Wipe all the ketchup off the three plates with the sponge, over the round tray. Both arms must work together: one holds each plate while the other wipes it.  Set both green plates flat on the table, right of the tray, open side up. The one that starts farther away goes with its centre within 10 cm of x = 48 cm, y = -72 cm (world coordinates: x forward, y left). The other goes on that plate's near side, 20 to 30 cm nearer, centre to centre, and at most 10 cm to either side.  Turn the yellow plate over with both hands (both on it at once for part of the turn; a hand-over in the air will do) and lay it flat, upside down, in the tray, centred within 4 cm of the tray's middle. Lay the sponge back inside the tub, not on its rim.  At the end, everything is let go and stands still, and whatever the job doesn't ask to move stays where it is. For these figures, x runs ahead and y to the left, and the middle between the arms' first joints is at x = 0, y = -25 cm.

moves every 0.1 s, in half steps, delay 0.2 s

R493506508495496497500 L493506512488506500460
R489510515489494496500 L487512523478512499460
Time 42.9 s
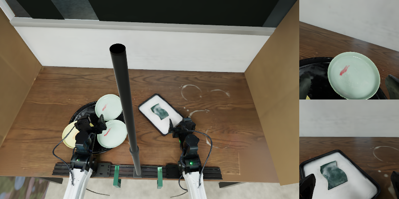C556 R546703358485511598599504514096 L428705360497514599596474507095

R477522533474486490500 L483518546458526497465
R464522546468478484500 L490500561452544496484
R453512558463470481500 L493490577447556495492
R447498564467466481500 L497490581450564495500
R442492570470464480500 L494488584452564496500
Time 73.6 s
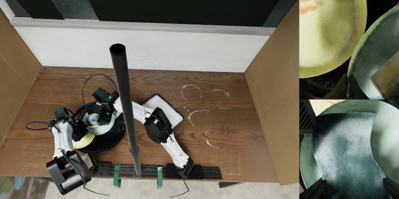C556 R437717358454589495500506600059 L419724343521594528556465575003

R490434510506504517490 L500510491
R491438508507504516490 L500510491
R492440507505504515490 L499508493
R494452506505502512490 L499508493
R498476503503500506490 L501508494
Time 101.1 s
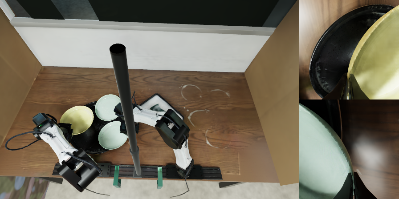C556 R476735343483598488599516495004 L402716335504594533507467594003

R533408514515532513498
R564416513519550515498
R611444503516570512498
R636472504515584506498
R650490500514592503498
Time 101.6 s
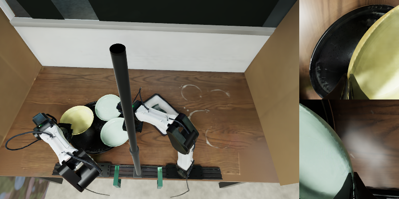C556 R483723342481598494597517482004 L402716335504594533507467594003

R650492500514594503498
R650492500516596504498
R649494502516596504498
R650496500516596504498
R653500498515594502498
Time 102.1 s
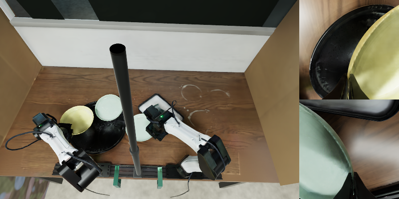C556 R515723338484598511572519434004 L402716335504594533507467594003

R654502493513590501498
R655502491513588498498
R654504489513584498498
R652504488513580498498
R651506485511574497498
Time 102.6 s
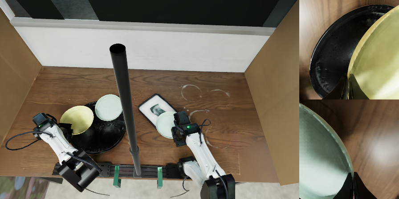C556 R547725336496597525516525404004 L402716335504594533507467594003

R647506485511570497498
R639508487513564498498
R632512486510560499498
R604530488507542499498
R578544492507528499498
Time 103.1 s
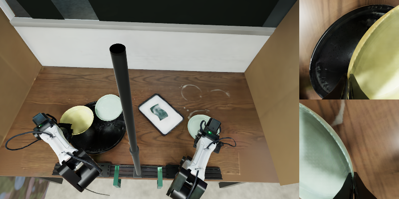C556 R580728332515595527457531415004 L402716335504594533507467594003

R546556496505512499498
R527562497
R512548500
R507534499
R507512504
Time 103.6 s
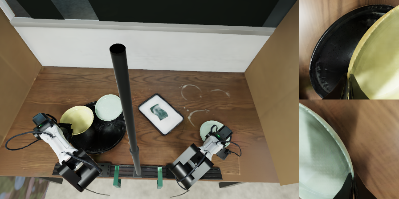C556 R593740330520595525442532425004 L402716335504594533507467594003

R504506500
R502502497
R502502497
R502502497
R500502496
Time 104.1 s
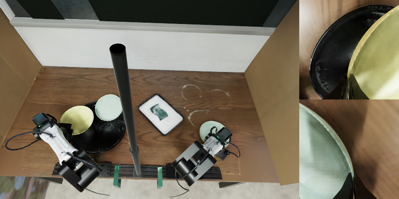C556 R594743331520594527443533425004 L402716335504594533507467594003

R500502496
hold
hold
hold
hold
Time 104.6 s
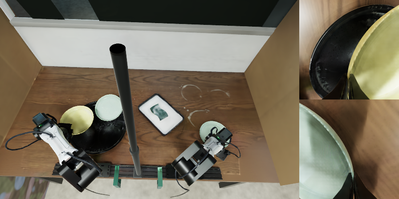C556 R594743331520594527443534425004 L402716335504594533507467594003

R499500497500500500538
R499500497500500500538
R503496502500500500523
R508492507
R508492507
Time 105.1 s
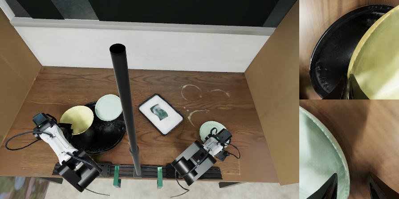C556 R593744330519595526443532424039 L402716335504594533507467594003

R508492507
R511484509
R514474512
R516460512
R520448514505500496500
R511430509507498492500
R507412508506494490500
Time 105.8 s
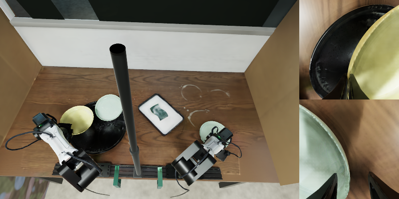C556 R593742329516596524442529424040 L402716335504594533507467594003

R494418519504476484500
R482434531502458480500
R463456541497436477500
R453468547494422474500
R451472550494416471500
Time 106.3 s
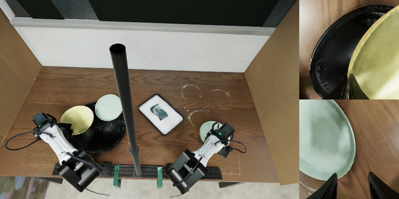C556 R589730330516595526454530416040 L402716335504594533507467594003

R447474548494414471500
R447476548491412472500
R447474548492412470500
R444474549494412471500
R440476549494412471500
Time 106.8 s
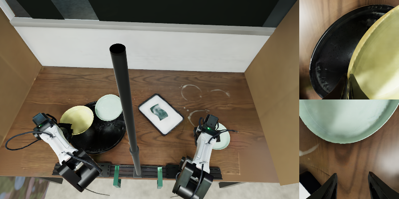C556 R576728338513595528512527404040 L402716335504594533507467594003

R436478548495412469500
R433478549496412470500
R430480550497414468500
R426478552499414469500
R425478554501414470500
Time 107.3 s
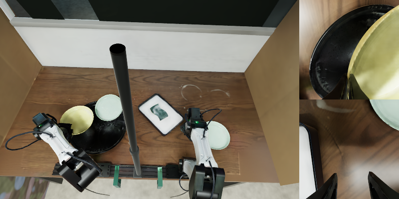C556 R561727346510595529569514429040 L402716335504594533507467594003

R424478556502412471500
R420478556504412472500
R416478554502410471500
R411480551504410472500
R408480549504410472500
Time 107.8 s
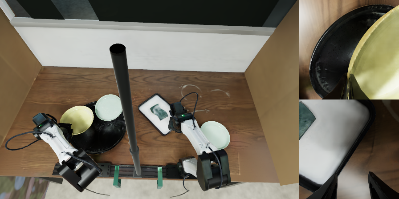C556 R545726354508595531598498480040 L402716335504594533507467594003

R404482544507408472500
R400482542507408472500
R398484538507408472500
R396484537507408472500
R394484536509408473500
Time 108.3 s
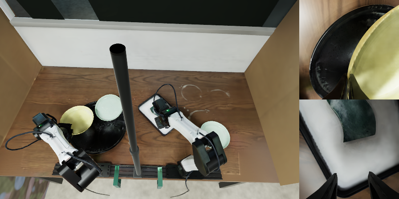C556 R527725361505594533590482539040 L402716335504594533507467594003

R392484535509406473500
R392486533509406473500
R389488529509406473500
R386490522511406472500
R384490517511406472500
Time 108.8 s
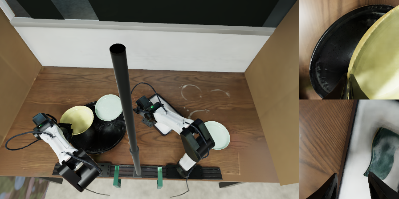C556 R506724367500593536548468582040 L402716335504594533507467594003

R383490512514404471500
R382490509514406471500
R384492505516404472500
R382494504516406472500
R387498505514408471500
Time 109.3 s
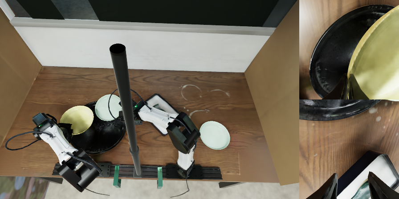C556 R484724369494592539488461591040 L402716335504594533507467594003

R387500505513410473500
R405518510511424476500
R421534513508438482500
R444542514504458489500
R457542515503474495500
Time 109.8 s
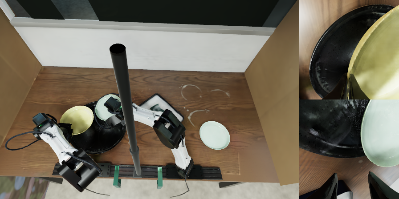C556 R465726371488591541438461568040 L402716335504594533507467594003

R468522507500484500500
R473506503501490503500
R476496502500494504500
R478496502501496507500
R478498502499496506500
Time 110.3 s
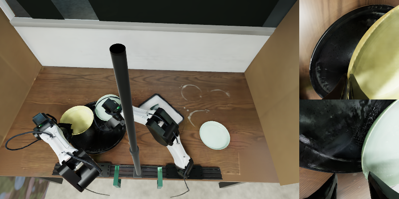C556 R461733373489591540427465558040 L402716335504594533507467594003

R480500498499496506500
R485500498
R488500498
R492500498
R494500499
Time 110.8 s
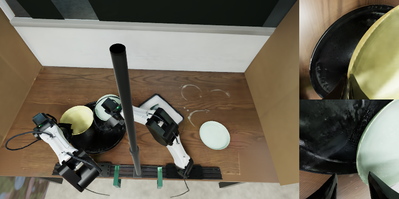C556 R459732373486590540427463557040 L402716335504594533507467594003

R497500498
hold
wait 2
R496514507
R492526514502500504500
R490540522
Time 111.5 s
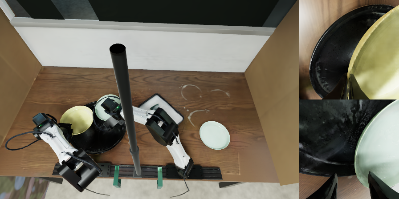C556 R458732373485590540427462557040 L402716335504594533507467594003

R496550523499500502500
R503546518
R505534515
R511516513
R509504512
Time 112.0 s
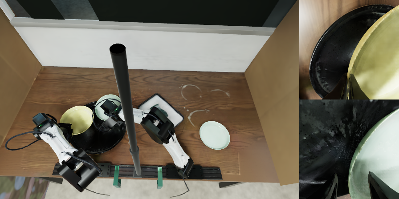C556 R454739376481589541427460555040 L402716335504594533507467594003

R507498511
R509498512
R509498512
R508498509
R504498505
hold
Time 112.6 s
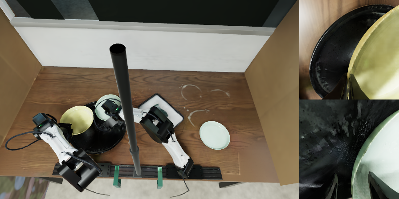C556 R455741377482590541427460556040 L402716335504594533507467594003

hold
hold
R500498500500500500461
R500498500500500500461
R500498500500500500484
hold
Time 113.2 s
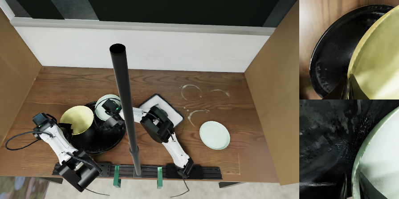C556 R455741377482590541427460556010 L402716335504594533507467594003

hold
hold
R497488501
R495474504
R492442507
R488414509
